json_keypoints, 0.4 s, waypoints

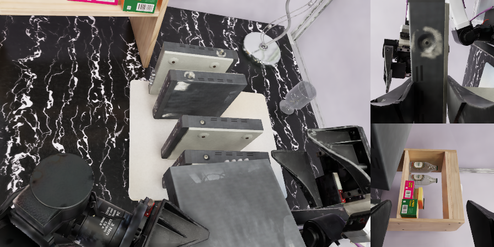R 140 -122 328, 4 100 0, -4 0 100, 87. L 28 63 298, -52 -86 -3, -12 11 -99, 33. Camera 5 202 697, 42 -33 -85, -14 -94 29
{"right": {"points": [135.1, -242.1, 327.9, 142.4, -122.1, 274.8, 138.5, -122.3, 381.7]}, "left": {"points": [90.1, 165.6, 301.2, 25.1, 65.7, 271.7, 31.3, 60.1, 323.6]}}

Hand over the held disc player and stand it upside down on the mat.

{"right": {"points": [139.2, -241.1, 322.5, 144.0, -121.4, 268.7, 143.8, -121.0, 375.6]}, "left": {"points": [87.6, 168.0, 319.8, 23.1, 66.9, 309.3, 23.3, 66.7, 329.3]}}
